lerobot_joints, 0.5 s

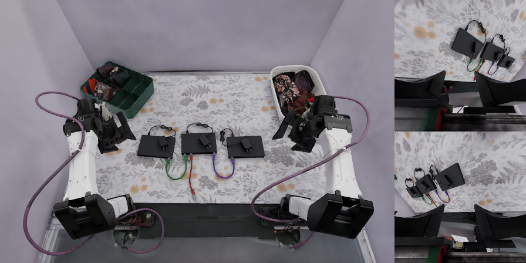R joints -11 68 66 -66 -16 18, 232 -290 186, 42 20 -88, -34 -87 -36, 80. L joints 14 67 67 -66 15 -14, 233 311 186, 44 -15 -88, 35 -88 33, 80. Camera -188 19 950, 52 2 -85, 0 -100 -2
{"right_j1.pos": -11.1, "right_j2.pos": 67.6, "right_j3.pos": 66.1, "right_j4.pos": -65.8, "right_j5.pos": -16.5, "right_j6.pos": 17.6, "right_grip.pos": 86, "left_j1.pos": 14.2, "left_j2.pos": 67.4, "left_j3.pos": 66.6, "left_j4.pos": -65.6, "left_j5.pos": 14.7, "left_j6.pos": -14.0, "left_grip.pos": 87}

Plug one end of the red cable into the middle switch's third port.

{"done": true}
